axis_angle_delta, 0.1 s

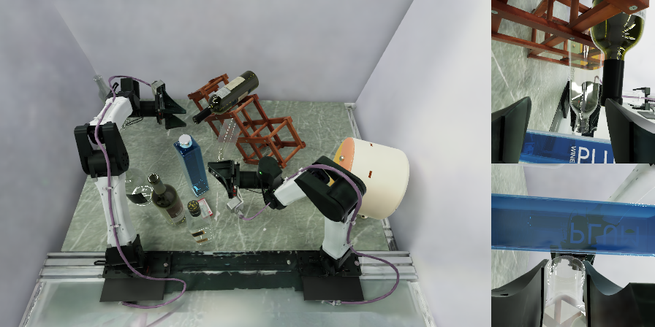R 270 76 162, 0 100 1, -7 -1 100, 29. L 485 195 174, 19 -97 -17, -8 -18 98, 74. Camera -126 -3 854, 52 -4 -85, -1 -100 4

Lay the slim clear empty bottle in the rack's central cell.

right position: 0.7 0.0 -0.6; rotation: -0.31 0.92 -0.25 1.7; gripper: 0.0
left position: 0.0 0.0 0.0; rotation: 0.60 0.76 0.26 0.2; gripper: 7.4
